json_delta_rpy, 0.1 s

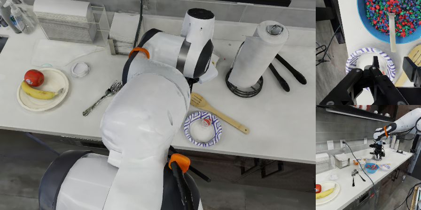R 573 -160 163, -17 2 -99, 96 -21 -17, 44. Camera 162 -67 915, 45 1 -89, 2 -100 0

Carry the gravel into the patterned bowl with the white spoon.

{"arm": {"position": {"x": 1.6, "y": 2.7, "z": 0.6}, "rotation": {"roll": -0.1, "pitch": 0.3, "yaw": -1.5}}}
